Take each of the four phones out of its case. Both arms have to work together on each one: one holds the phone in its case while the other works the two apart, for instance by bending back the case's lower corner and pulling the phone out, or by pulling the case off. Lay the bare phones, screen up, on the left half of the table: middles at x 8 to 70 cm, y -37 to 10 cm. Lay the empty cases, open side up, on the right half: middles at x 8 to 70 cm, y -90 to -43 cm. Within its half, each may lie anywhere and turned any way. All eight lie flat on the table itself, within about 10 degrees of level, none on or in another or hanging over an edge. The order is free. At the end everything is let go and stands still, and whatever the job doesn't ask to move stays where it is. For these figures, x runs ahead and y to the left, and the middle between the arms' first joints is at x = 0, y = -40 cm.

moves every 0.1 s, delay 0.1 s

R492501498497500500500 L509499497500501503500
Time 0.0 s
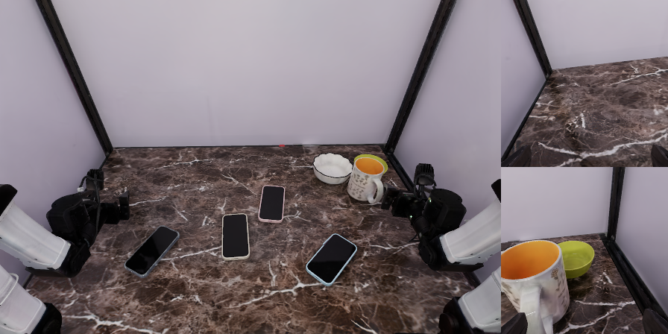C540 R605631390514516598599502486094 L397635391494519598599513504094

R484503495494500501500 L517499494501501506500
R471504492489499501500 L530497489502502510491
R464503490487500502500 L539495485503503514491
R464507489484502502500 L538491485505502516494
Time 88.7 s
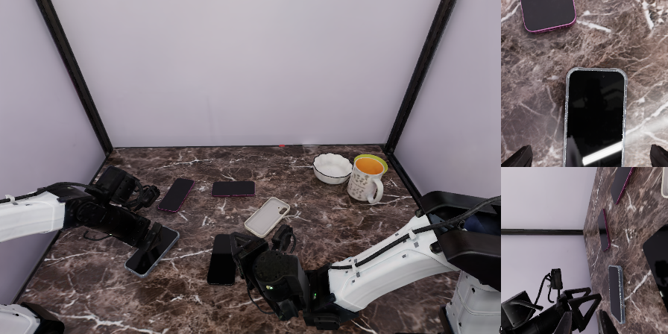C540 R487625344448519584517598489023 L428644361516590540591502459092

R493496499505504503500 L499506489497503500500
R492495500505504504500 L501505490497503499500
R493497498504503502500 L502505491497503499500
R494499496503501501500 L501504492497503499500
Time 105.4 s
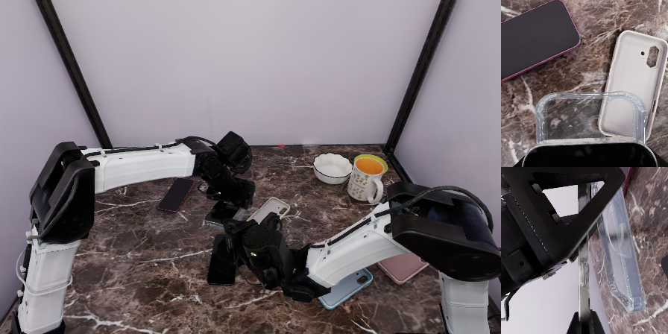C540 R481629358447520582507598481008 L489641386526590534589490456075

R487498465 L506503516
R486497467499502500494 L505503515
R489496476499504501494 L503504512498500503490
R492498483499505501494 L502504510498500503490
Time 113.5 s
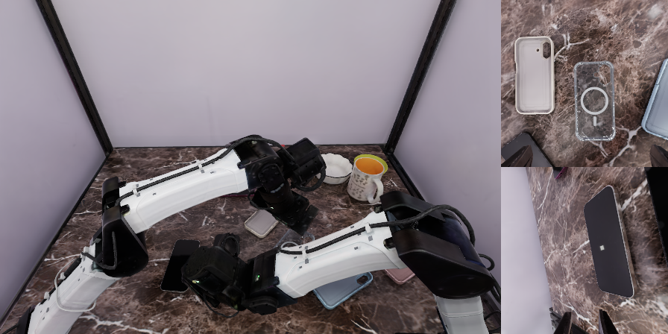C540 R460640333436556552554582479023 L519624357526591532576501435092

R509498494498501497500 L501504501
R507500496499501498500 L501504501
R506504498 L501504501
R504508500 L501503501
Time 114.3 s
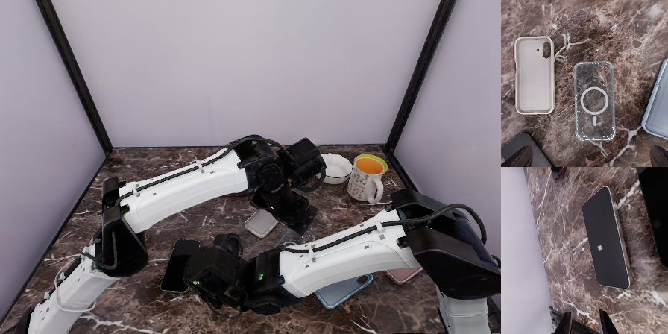C540 R462638331437558552555580477023 L519624357526591532576501435092

R501505500 L500503501
R500503500 L501503501
L500503501
L501503501
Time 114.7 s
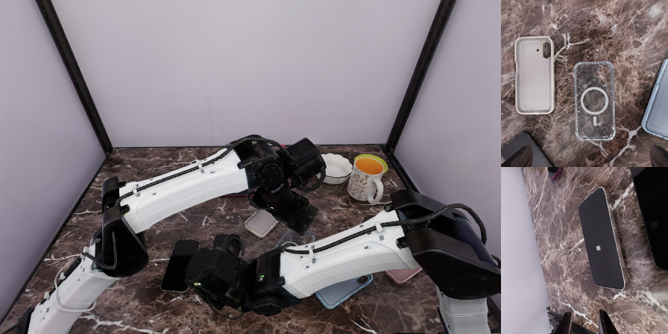C540 R463639331438558552555580477023 L519624357526591532576501435092

L501503501
L501503500
L501503500
L501503500
L500503501
L500503500
L501502500
L500502500
L500503500
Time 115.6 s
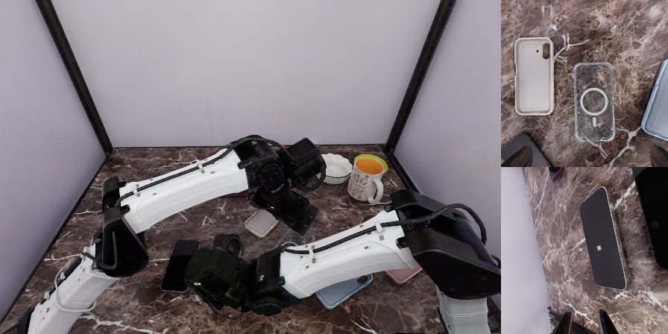C540 R463639331437558552555580477023 L520624357526591532576501435092

hold
hold
R500502500
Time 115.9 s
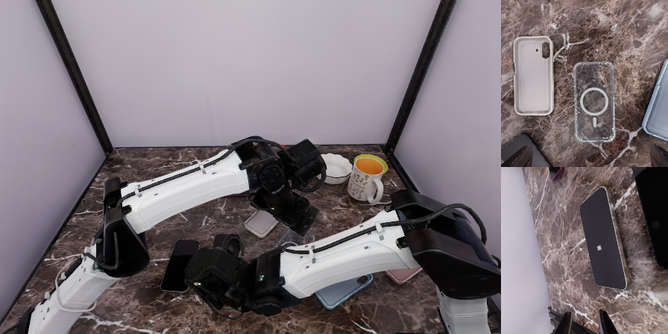C540 R463639331437558552555580477023 L520625357526591532576501435092

done
